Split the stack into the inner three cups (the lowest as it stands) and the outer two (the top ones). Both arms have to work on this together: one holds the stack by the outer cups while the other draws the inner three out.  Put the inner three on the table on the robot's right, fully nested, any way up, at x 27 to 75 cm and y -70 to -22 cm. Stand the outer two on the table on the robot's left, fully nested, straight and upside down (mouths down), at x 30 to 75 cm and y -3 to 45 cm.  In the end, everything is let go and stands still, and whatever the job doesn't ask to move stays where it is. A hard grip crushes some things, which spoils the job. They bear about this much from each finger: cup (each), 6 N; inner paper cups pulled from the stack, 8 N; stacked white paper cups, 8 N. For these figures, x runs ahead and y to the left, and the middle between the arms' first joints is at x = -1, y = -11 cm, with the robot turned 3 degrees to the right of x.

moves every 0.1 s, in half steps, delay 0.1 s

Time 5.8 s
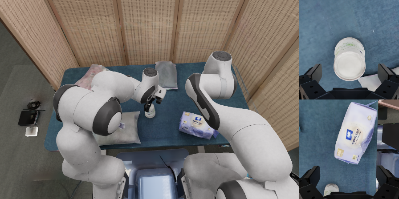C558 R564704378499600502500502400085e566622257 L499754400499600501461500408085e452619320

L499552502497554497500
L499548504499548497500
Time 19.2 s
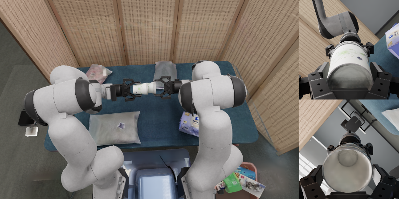C558 R504719412400498495502568427072e552629340 L485719410600500507505573432063e427624331

R537502489504496495500 L471500492
R534502488504494495500 L472498490
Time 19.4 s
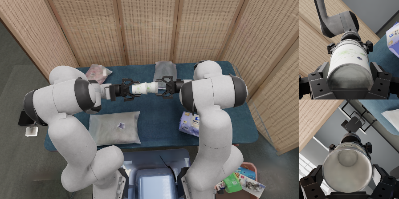C558 R506719412400498496502568427072e552629340 L484719410600500508506573432063e427624331

R527500488503494497500 L477498488
R525502487503494497500 L477500488
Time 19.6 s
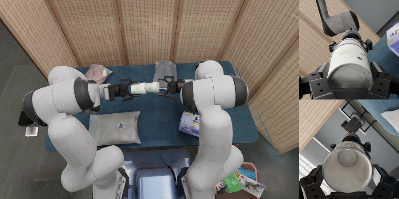C558 R508718412400499496502568427072e553629340 L482719410600500509506573432063e426624331

R525502487503494497500 L479500489500506500500
R525502487503494497500 L479500489500506500500
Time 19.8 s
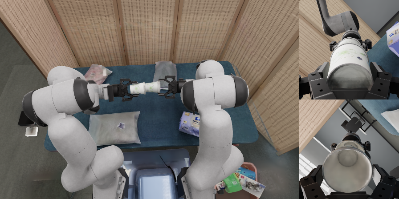C558 R509718413400498496502568427072e553630341 L482719410600500509506573432063e426625331

R527502488504494495500 L477500488500506500500
R521502488504494495500 L480500489500506500500
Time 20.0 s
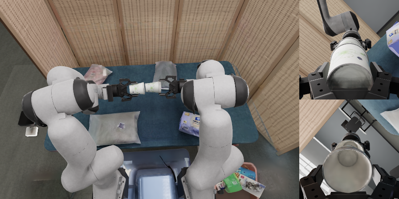C558 R511718413400498496502568427072e554630341 L480719410600500509506573432063e426625331

R515502486504494495500 L485500489500506500500
R509502486503494497500 L489500490500506500500
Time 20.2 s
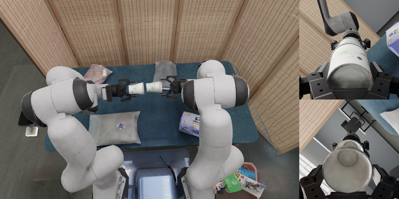C558 R512718413400499496502568427072e554630341 L479719410600500509506573432063e425625331

R507502485503494497500 L493500489500506500500
R507502485503496497500 L493500489500506500500
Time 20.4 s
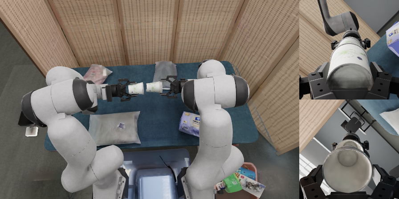C558 R512718413400499495502568427072e554630341 L479719410600500509507573432063e425625331

R507502485503496497500 L493500489500506500500
R506500487503496497500 L492500491
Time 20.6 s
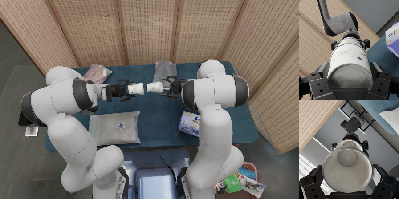C558 R512719412400499495503568427072e554630341 L479719409600500508506573432063e425625331

R505498491 L493500496
R500498494
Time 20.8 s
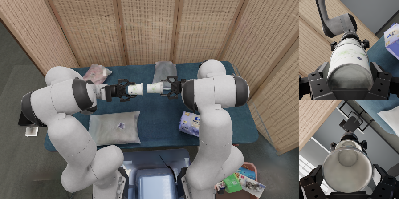C558 R513719412400500494504568427072e554630341 L479719409600500507505573432063e425625331

R497498497
R495498496
